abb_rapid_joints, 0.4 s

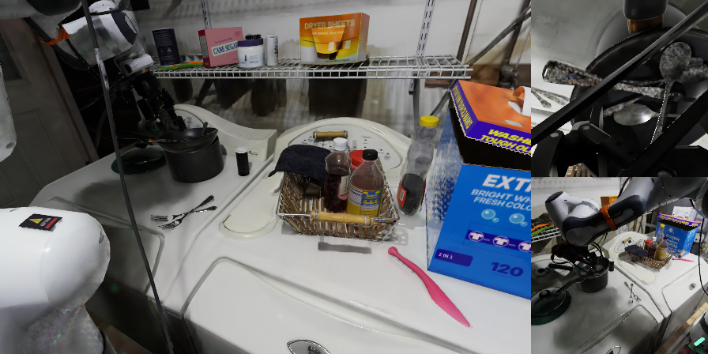R joints 30 20 8 -94 -22 107 115, 552 315 176, 9 -30 -95, 93 36 -2, 84. Camera -17 -358 452, 74 44 -51, 47 -88 -7
MoveAbsJ [29.6,19.9,7.9,-94.0,-21.8,106.5,114.8], vmax, fine, tool0;
g_MoveTo 84.4;

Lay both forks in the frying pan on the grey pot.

MoveAbsJ [27.2,2.0,8.4,-115.7,-20.7,115.9,103.7], vmax, fine, tool0;
g_MoveTo 84.8;
